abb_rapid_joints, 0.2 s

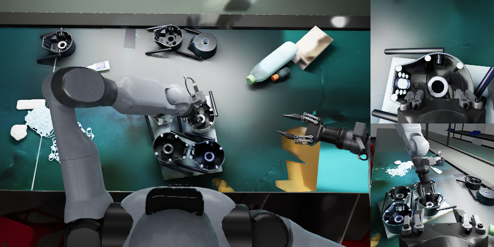R joints -146 21 110 102 62 2 -77, 335 -350 274, 39 82 -42, 92 -39 8, 60. L joints 127 81 -71 -99 -109 24 1, 431 -81 45, 9 -34 -93, -96 -27 0, 43. Camera 43 -13 1156, 31 0 -95, 1 -100 1
T_ROB_R: MoveAbsJ [-145.8,20.7,110.3,102.1,61.9,1.9,-76.6], vmax, fine, tool0;
T_ROB_R: g_MoveTo 59.9;
T_ROB_L: MoveAbsJ [127.5,80.6,-70.9,-99.4,-108.8,24.5,1.1], vmax, fine, tool0;
T_ROB_L: g_MoveTo 42.6;

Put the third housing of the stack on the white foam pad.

T_ROB_R: g_MoveTo 60.4;
T_ROB_L: MoveAbsJ [128.8,80.2,-71.2,-99.0,-107.8,24.7,0.5], vmax, fine, tool0;
T_ROB_L: g_MoveTo 0.0;
